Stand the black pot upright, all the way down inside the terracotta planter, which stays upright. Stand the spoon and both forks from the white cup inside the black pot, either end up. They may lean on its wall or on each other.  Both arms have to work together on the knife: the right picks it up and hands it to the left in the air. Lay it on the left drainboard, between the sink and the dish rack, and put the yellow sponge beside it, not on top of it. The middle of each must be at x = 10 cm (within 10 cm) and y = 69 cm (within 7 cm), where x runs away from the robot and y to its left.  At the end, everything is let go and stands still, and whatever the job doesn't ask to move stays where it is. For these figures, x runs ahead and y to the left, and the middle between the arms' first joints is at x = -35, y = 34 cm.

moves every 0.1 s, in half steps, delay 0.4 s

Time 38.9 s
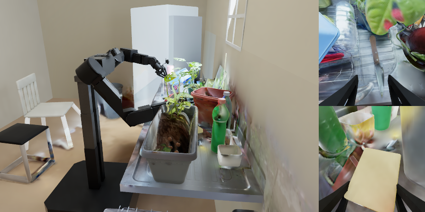C520 R548651557551543426415511448068e458642577 L513613721565575488482499402048e422565772

hold
R498490518503490506500
R496480537505480510500
R490464543500476504500
R486456544500478502500
R477462551500482500500
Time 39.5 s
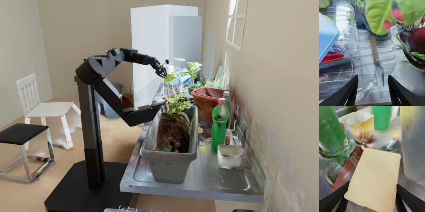C520 R547651558551545427415509447068e458642576 L513613721565575488482499402048e422565772

R471462551498484496500
R469462553499486494500
R469460550501490492500
R471460549503492488500
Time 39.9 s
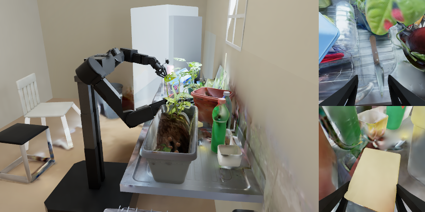C520 R547644566558549435423506436068e458641572 L513613721565575488482499402048e422565772

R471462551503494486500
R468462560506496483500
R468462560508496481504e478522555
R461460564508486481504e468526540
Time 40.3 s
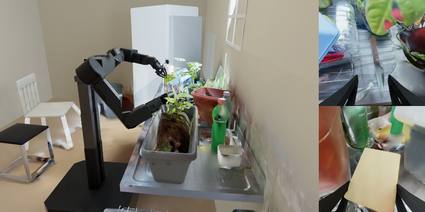C520 R542636574564545438428507431068e456643573 L513613721565575488482499402048e422565772

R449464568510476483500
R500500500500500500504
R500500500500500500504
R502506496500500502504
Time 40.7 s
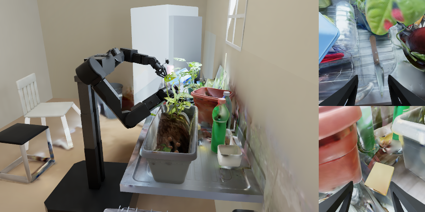C520 R538627584571538440431515429058e454645578 L513613721565575488482499402048e422565772

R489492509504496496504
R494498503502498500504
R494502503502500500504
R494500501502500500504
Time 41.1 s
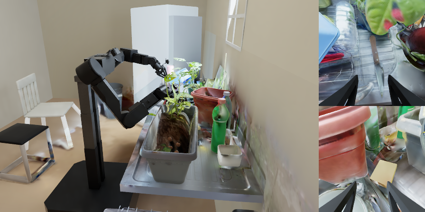C520 R535625588574537444435518426048e452647580 L513613721565575488482499402048e422565772

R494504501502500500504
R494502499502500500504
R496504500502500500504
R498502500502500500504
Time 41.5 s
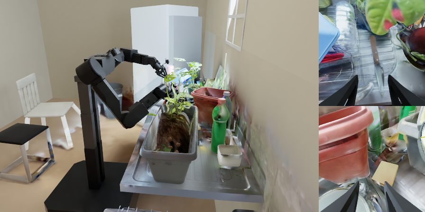C520 R535624589575536445436518425039e452647580 L513613721565575488482499402048e422565772

R500502500500500500504
R500500500500500500504
R500502500500500502504
R500502498500500500504
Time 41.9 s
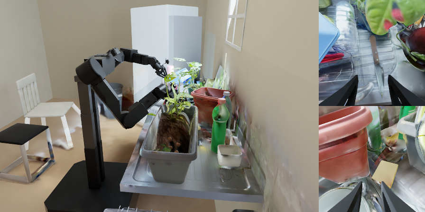C520 R535624589575536445437519425029e452647581 L513613721565575488482499402048e422565772

R500502498500500500490
R500502500500500500490
R500500502500500500492
R500500502500500500495
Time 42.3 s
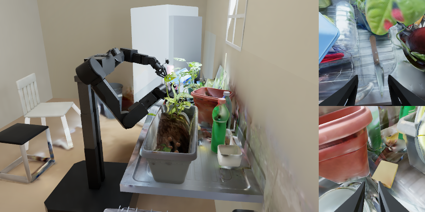C520 R535624589575536445437519425020e452647581 L513613721565575488482499402048e422565772

hold
hold
hold
R500522496505498512500
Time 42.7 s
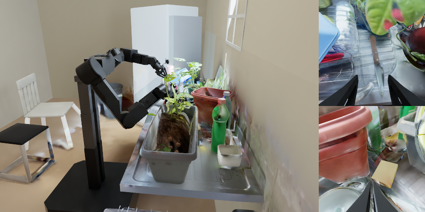C520 R535625589575536445437519425002e451647581 L513613721565575488482499402048e422565772

R501544490508498523500
R500564482512498533500
R500578478514498541500
R501580472510500539500e486510505
R503574470508500533500e487510507
